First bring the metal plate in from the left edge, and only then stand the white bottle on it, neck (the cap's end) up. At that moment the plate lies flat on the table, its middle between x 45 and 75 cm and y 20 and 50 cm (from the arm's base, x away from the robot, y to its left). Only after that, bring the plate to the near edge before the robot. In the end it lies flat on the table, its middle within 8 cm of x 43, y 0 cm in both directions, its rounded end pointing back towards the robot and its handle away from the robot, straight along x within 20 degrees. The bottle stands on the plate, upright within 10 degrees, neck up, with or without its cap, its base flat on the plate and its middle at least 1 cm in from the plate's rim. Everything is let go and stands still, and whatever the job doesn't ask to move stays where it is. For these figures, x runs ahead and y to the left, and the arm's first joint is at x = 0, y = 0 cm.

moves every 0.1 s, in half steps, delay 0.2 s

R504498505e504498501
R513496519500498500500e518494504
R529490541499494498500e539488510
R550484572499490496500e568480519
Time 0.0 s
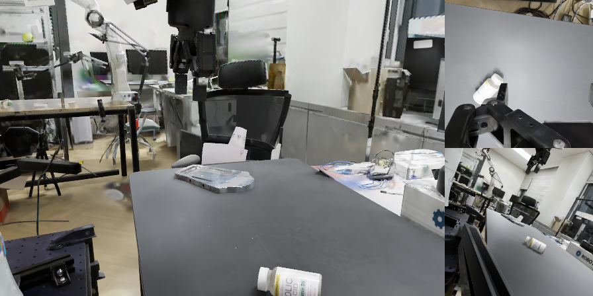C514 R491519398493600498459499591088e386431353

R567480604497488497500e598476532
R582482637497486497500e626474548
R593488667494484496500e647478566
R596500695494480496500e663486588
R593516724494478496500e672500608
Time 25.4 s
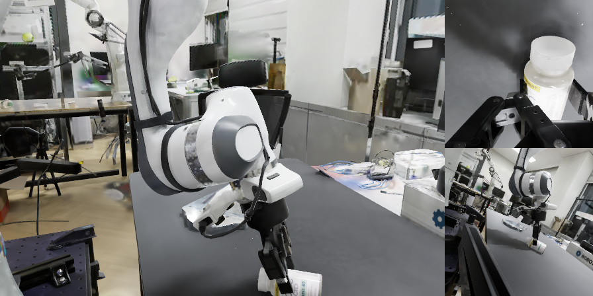C514 R534597383529595491531500595049e456445382

R497470499
R497438499
R497400499
R497364499
R494340496
R487330492
R480344492
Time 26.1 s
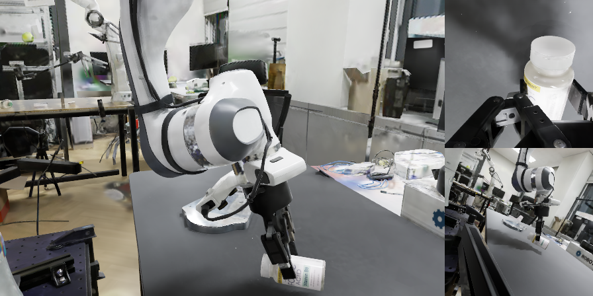C514 R536588384529595491532500595049e450440376

R476360491
R477404493499496503490
R477442493499496504490
R481472494499496504490
R485486494499496504490
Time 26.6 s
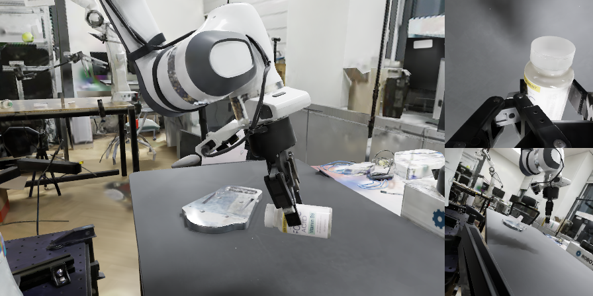C514 R536565384530595490533499595049e432431366

R490488495499496503490
R492486496
R494484496
R494486496
R495490498
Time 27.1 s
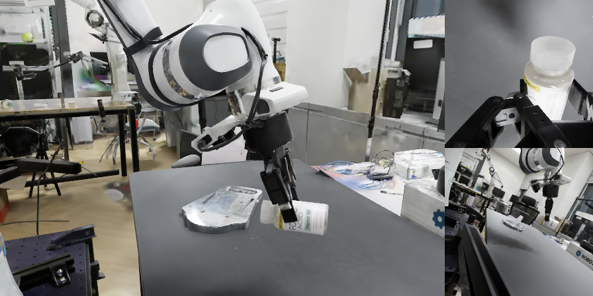C514 R535563383529595491532500595049e430430365

R497496499
hold
hold
hold
hold
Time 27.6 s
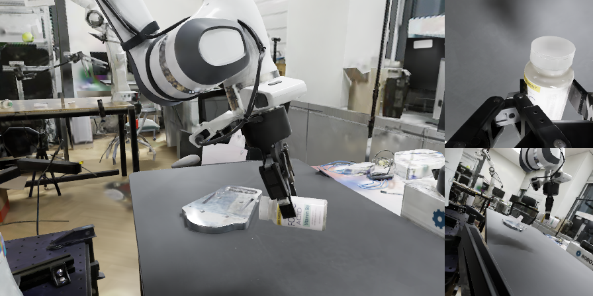C514 R534562383529595491531500595049e428429365

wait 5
R503504503499498503490e508502504
R506506511493490504490e514504510
R512512523484478510490e525508519
R519514538475464515490e540512531
R531518553466452518490e553518543
R538522567457440523490e566526558
R540524581448430528490e576534574
R542526591441422531490e578544587
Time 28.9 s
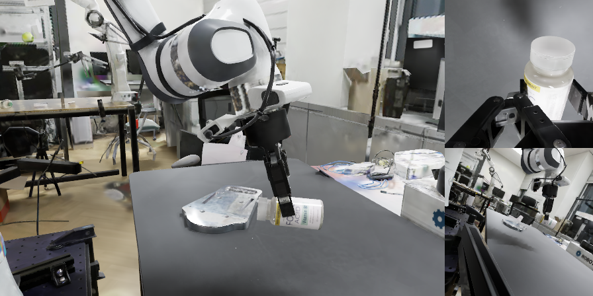C514 R534564388523596484512513598049e431431368

R544524603436416535490e579552602
R541522613432412536490e577564613
R536516625429408539490e568574625
R529512634425408540490e558584632
R517506642423410541490e545592639
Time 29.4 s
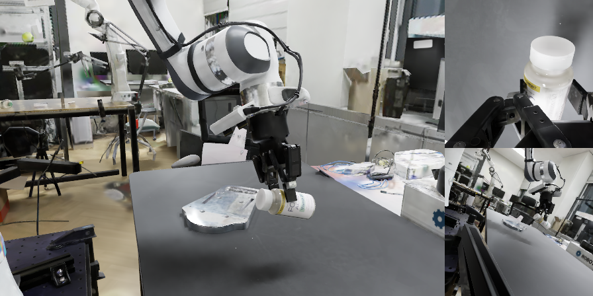C514 R535567407516590460457542580049e441437383

R506500648422414539490e531600641
R494494650422418539490e516608640
R481488650424424538490e502612637
R469484646426432536490e489616630
R459480639427440533490e480618621
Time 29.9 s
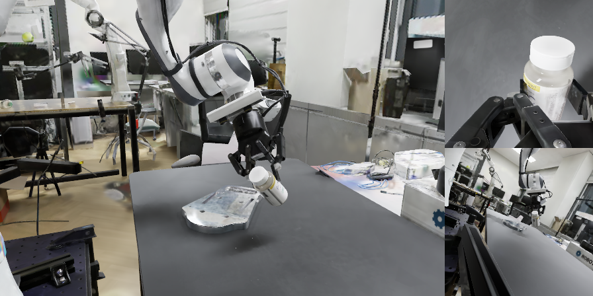C514 R530568433523571433413545518049e446451405

R450478631432448530490e472616609
R446478620438454528490e465612596
R445480605444462523490e463606584
R450480589451470519490e464596569
R459480573460476514490e468586555
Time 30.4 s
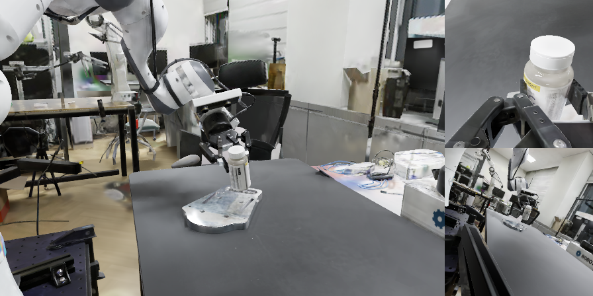C514 R514565457536546419407518469049e441467424

R473482558469482508490e474572543
R491484541480488503490e485554530
R505488528489494498490e494540519
R517488518494496494490
R520488514496498493490
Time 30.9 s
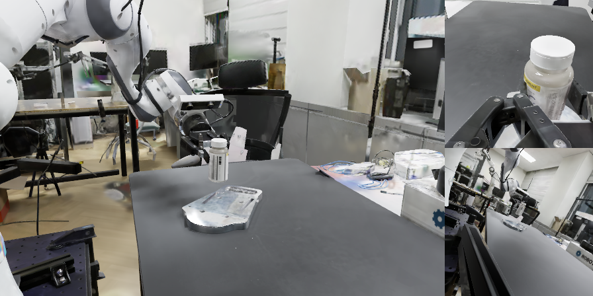C514 R503563467542533415411499455049e435478433

R519490513497498492490
R519490513497496492490
R518492511499496492490
R515494507499498492490
R510496505
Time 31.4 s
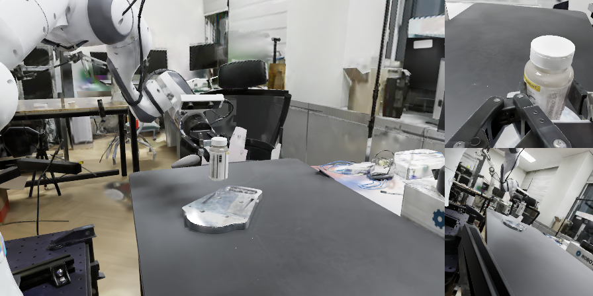C514 R504563468543531415411498455049e435480434

R505498502
hold
hold
hold
hold
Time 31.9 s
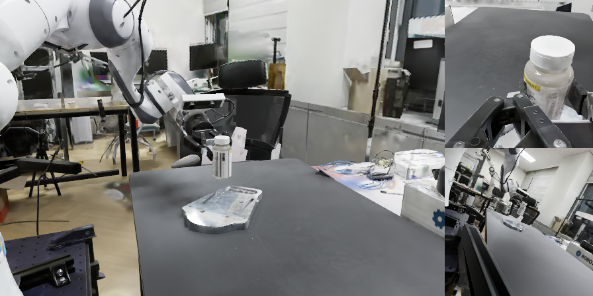C514 R506562469544530415411500454049e435482434

hold
R498528501
R498558501
R498560501
R499572503
R500574506
R501570508
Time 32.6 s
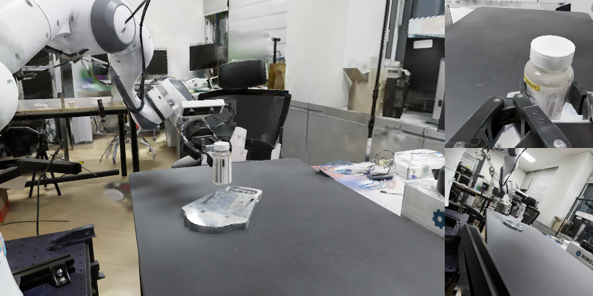C514 R506567468544528415411500454049e435485435

R501562508
R501546508
R501540508
R501534510505500502490
R501534508505500502490
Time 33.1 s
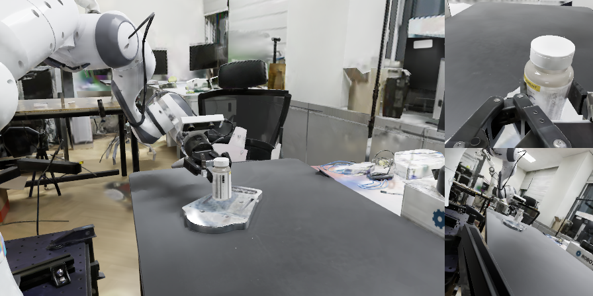C514 R505577468544527415411500454049e436492437

R501534508505500502490
R500528506505500502490
R500528506505500502490
R500528506505500502490
R500530506505500502490
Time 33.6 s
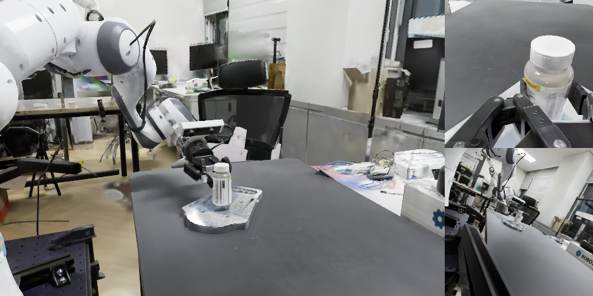C514 R506581468545527415411500454049e436495437

R499526504505500502490
R499522504505500502490
R499516504505500502490
R500512506507502502490
R500512506507502502490
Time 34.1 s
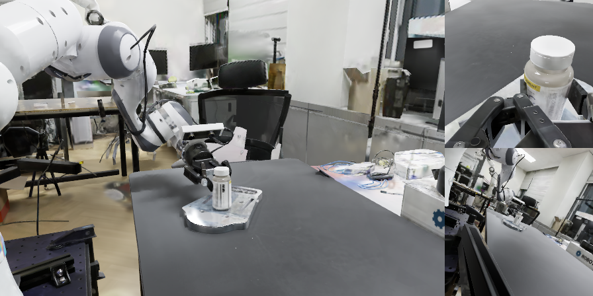C514 R506583468545527415411500454049e436497438

R499510504505502502490
R498510501
R497508499
R497508499
R497508499
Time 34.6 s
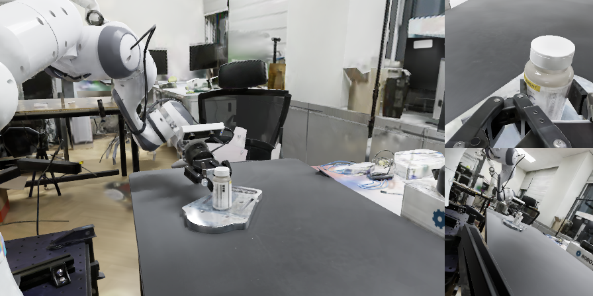C514 R506584469544528415411501454049e436497438

R497508499
R497508499
R497508499
R497508499
R497508499
R497508499
R498508501501500502539
R498508501501500502539
R498508501501500502539
R501498497498500501533
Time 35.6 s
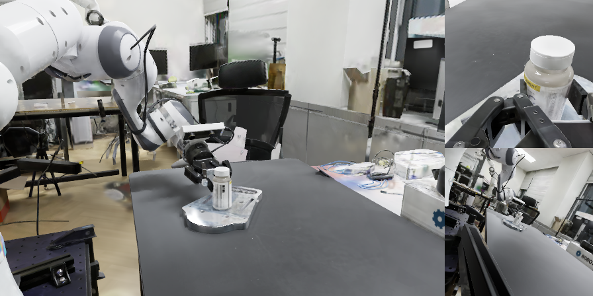C514 R506584469544529415411501454052e436497438

R501488497497500499524
R502484499499500498515
R503482501499500498506
R503484501
R502484499
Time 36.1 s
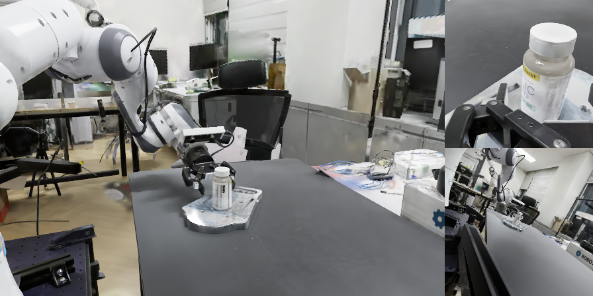C514 R505587469543531415411500454088e436498438

R501486497
R499490498
R499494496
R499498496
hold
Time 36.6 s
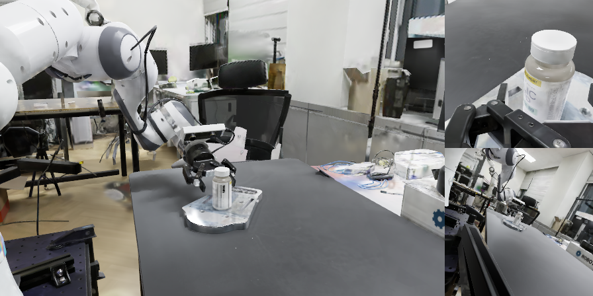C514 R506585469543530415411501455088e436497438

R486488522
R475476544
R471472556
R480472577510492511500
R489480586518484521500
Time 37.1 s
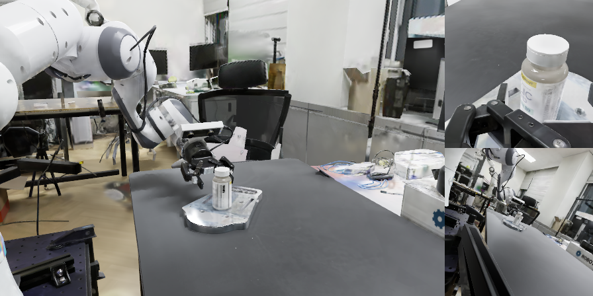C514 R504582471543530415411501455088e436497438

R507490576526480531500
R520494565531478536500
R529498547534478539500
R532500531536478543500
R529502522534478543500
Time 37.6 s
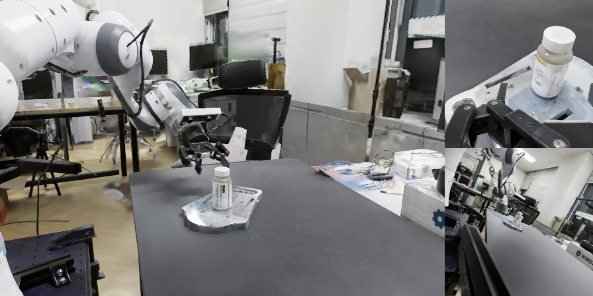C514 R503578486547546424416497446088e435493437

R523502518534476543500
R517504518534476543500
R514504516536474543500
R512504517535474541500
R515504518535474541500
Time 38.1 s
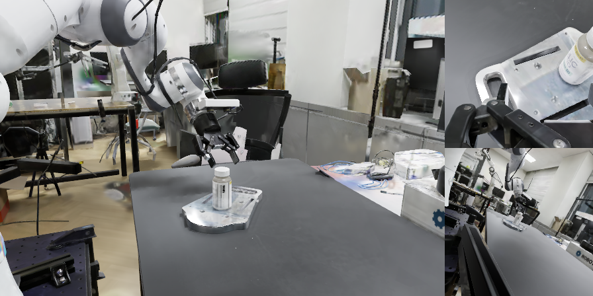C514 R511577493542571444425492434088e444478429

R515504518535474541500
R517504519535474541500
R518504523535474541500
R518502523534476539500
R512504517527482529500
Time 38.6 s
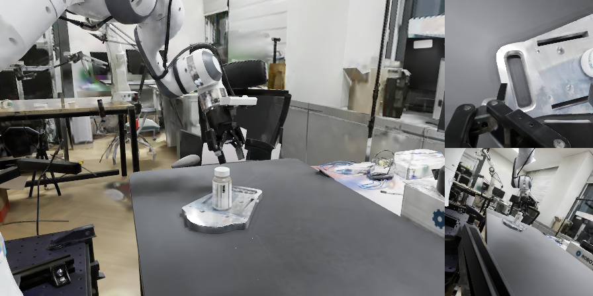C514 R515577497529590467438491422088e451469419

R510504518525482525500
R507506521523484524500
R505506521523484524500
R508504516519486519500
R510506518518488517500
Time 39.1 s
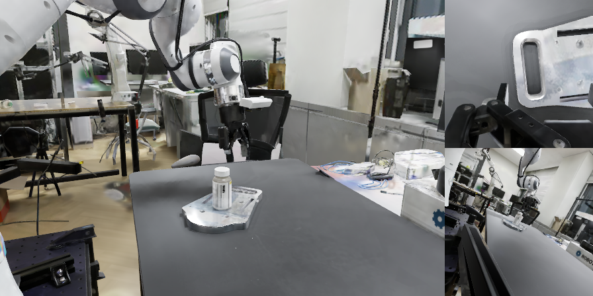C514 R519577501515598484447494415088e458467412

R511510520519488519500
R512512521522488520500
R514514523519488519500
R515516518515492512500
R513516519511494507500
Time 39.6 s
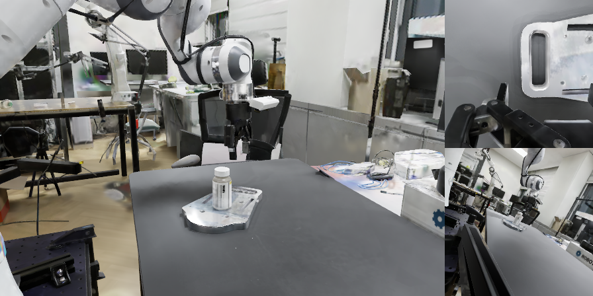C514 R520575502505600494453497412088e461467408

R509516520508496506500
R507514521508496504500
R508514518508496504500
R510514518508498504500
R511512513505498502500
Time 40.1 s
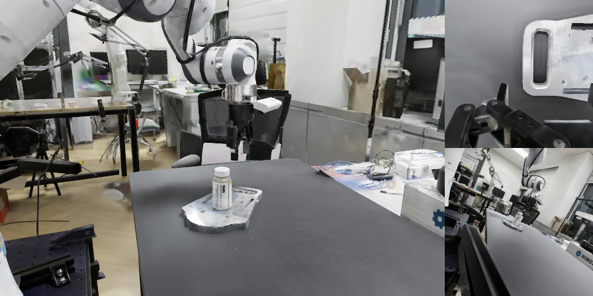C514 R520575503502600497455498411088e463467407

R511510509
R510506505
R505502502
hold
hold
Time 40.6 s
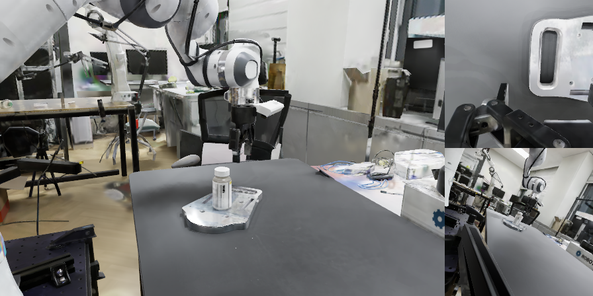C514 R521577504501600500456500410088e464469407

R497496499
R497498499
R499498496
R499498496
R501496496
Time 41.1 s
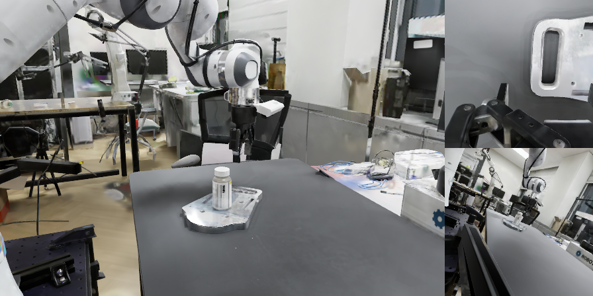C514 R521577505501600500457500410088e464470408

R499496496
R499496496
R504526499500502500460
R508556499500502500460
R506554500500500500460
R508572504501500502465
R509574508500500500474
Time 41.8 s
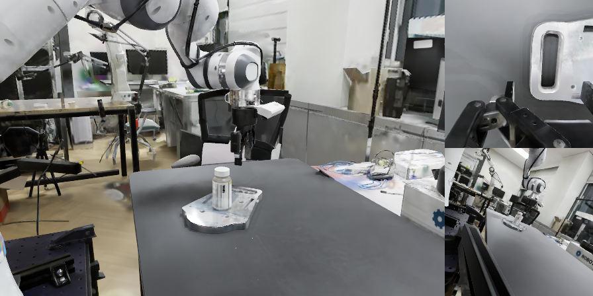C514 R522580504501600499456500410071e464471408

R510562509502500499484
R510556511502498499493
R510550511
R510536511
R511536509
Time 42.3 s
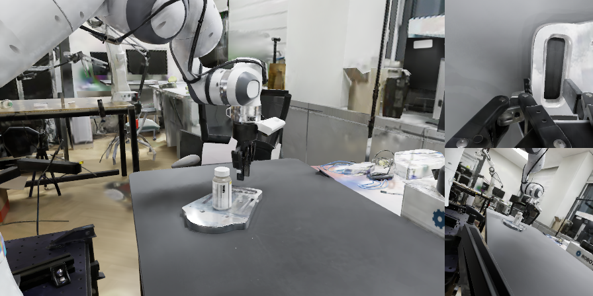C514 R522590504499600499456499410041e466476410

R510534509
R509534508
R509528508
R509528508
R511528507
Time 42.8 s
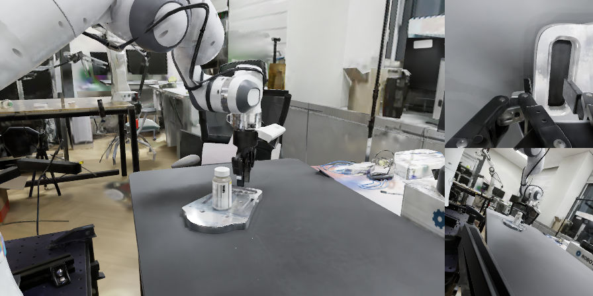C514 R522595504499600500455499410041e467479411

R511530507
R511532507
R509526508
R509520508
R508516506
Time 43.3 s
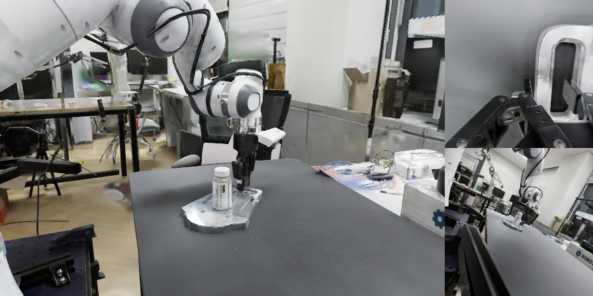C514 R522598504499600499455499410041e467481412

R508512506
R508512506
R506510506
R504508505
R501504504
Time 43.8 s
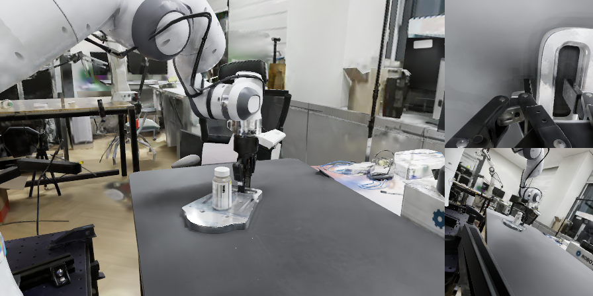C514 R523600504500600499456500410041e468482412

hold
hold
R496498501
R496498501
hold
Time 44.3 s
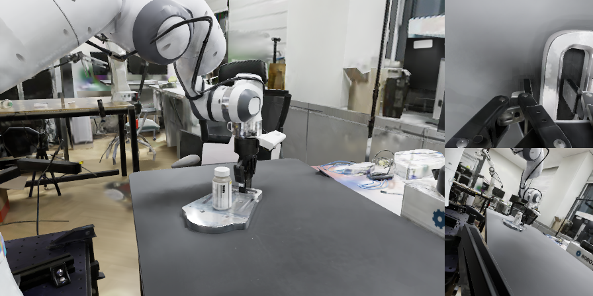C514 R524601505501600500457500410041e468483412

hold
hold
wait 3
R499500496500502500460
R499500496500502500460
R499500496500502500462
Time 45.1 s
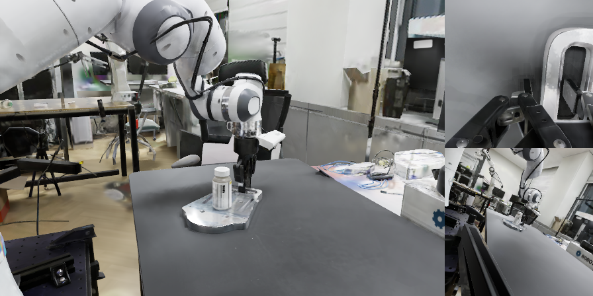C514 R524601505501600500457500410039e468483412

R497500497500502500471
R498500501500502500480
R498500501499502498482
R498500501499502498482
R498500501499502498482
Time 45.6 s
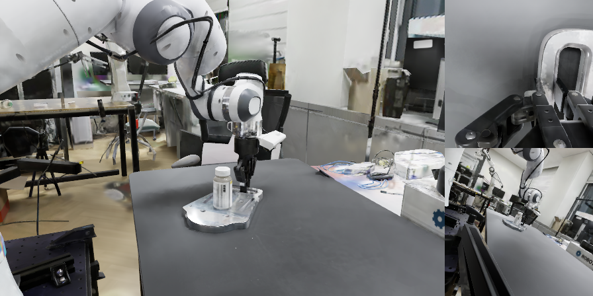C514 R524601505500600499457500410018e468483412

hold
hold
hold
hold
R498476501
R498452501
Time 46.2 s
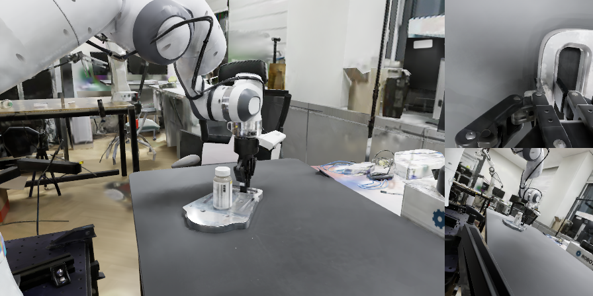C514 R524601505501600499456500410018e468483412

R504452482502504499490
R508452461502508499490
R515452438500514500490
R518456418499518503490
R520460402499518503490
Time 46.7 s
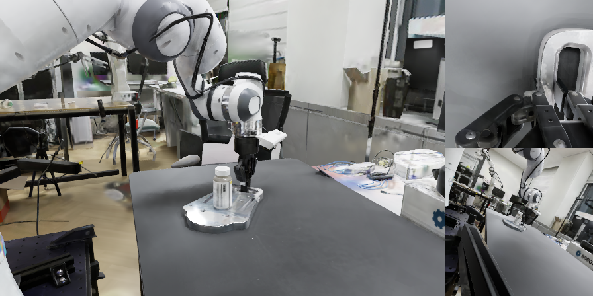C514 R525600504502600500454501411018e468482411

R518460397499518503490
R515460396499516503490
R513458396496516501490
R514458398496516501490
R512456399498516501490
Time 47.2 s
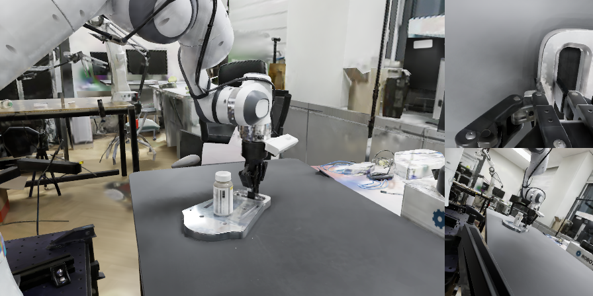C514 R529600490501600501443501418018e471475404

R513456401498516501490
R513456401498516501490
R514456398498516501490
R515456400498516501490
R513456401498514501490
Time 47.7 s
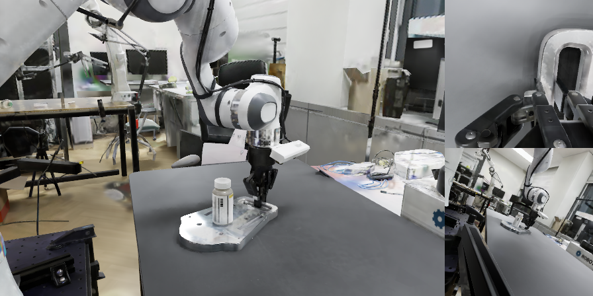C514 R533600474501600500433501426018e471468396

R513456401498514501490
R513456401497514499490
R513456403497514499490
R511456403497514499490
R511456403498514501490
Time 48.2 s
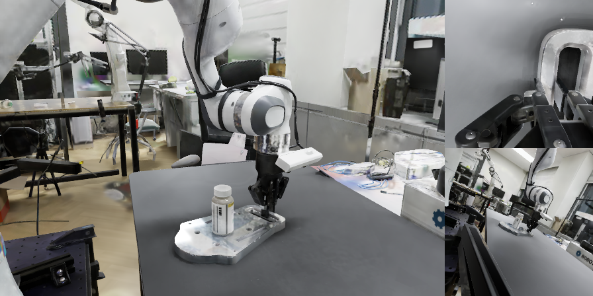C514 R536600458500600500425500434018e471463389

R511456403500514500490
R513456403500514500490
R513458403499514498490
R511458403497514499490
R512458405497514499490
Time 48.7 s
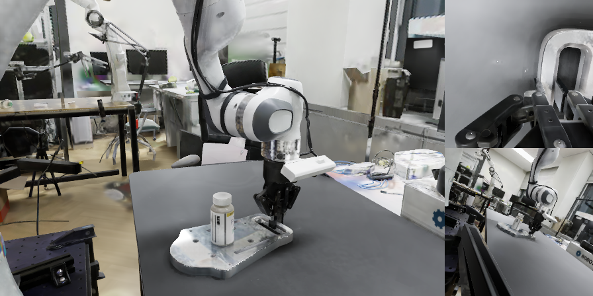C514 R539600442500600500417500444018e470459383

R510458406497512499490
R511458408499512498490
R511458408499512498490
R508458430499508498490
R508458436497506499490
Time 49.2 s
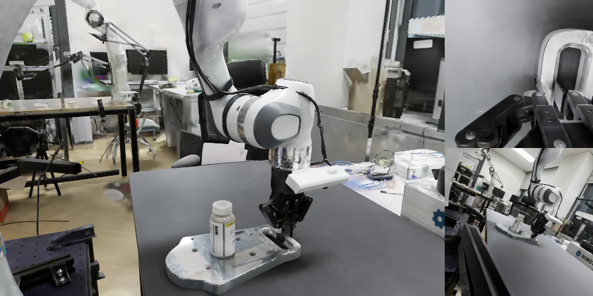C514 R541600427500600500411500454018e469456378

R507458445500504500490
R508458449500504500490
R507458458
R505466471
R503474484
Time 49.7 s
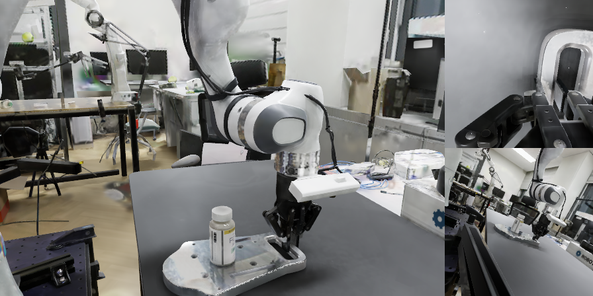C514 R542600417500600500408500461018e469454374

R503474490499494498490
R502478495499494498490
R503484497499494498490
R503486497499494498490
R504490499497494499490
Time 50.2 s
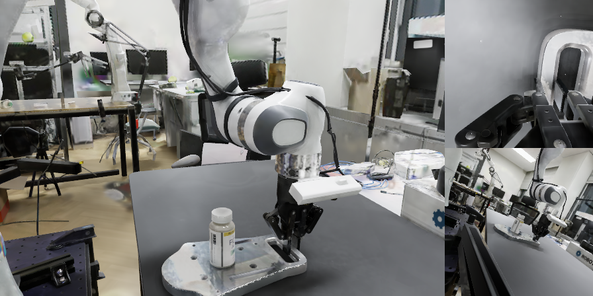C514 R542600415500600500407500463018e469454373

R504496501497494499490
R506494500497494499490
R506494500499494498490
R506494500499494498490
R506494500499494498490
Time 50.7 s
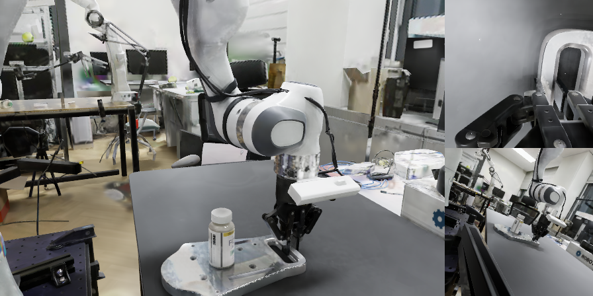C514 R542600416500600499407500462018e469454374

R506494500499494498490
R506494500499494498490
R506494500
R506494500
R506494498
R506494498
R505494496
R505494496
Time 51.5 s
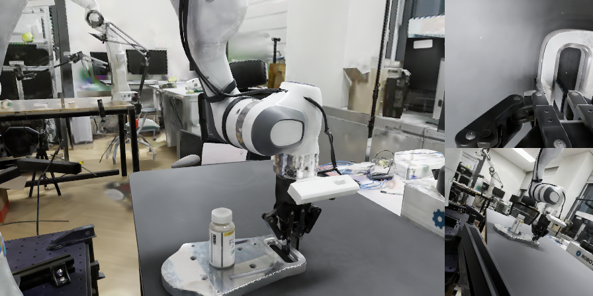C514 R542600416501600499408500461018e468454374

R505494496
R504494494
R505494496
R503494497
R503494497501502502526
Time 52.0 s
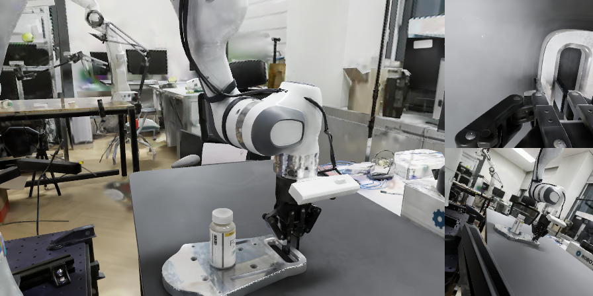C514 R542600416501600499409500460018e468454374

R502492499501502502526
R502456499501500502526
R494426502499504503518
R484394503499504504510
R477374506500504506500
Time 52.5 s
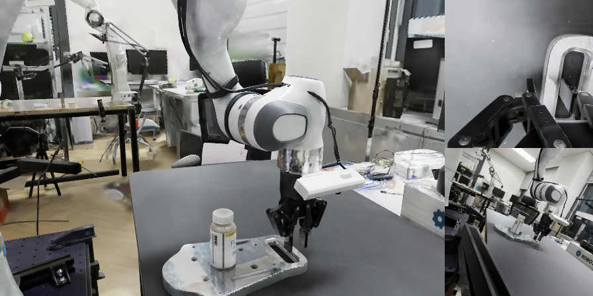C514 R545596415503600500409503458038e466452374

R470374504498504507500
R466384501498504507500
R466432501499504509500
R466478501499504509500
R468514500501504508500
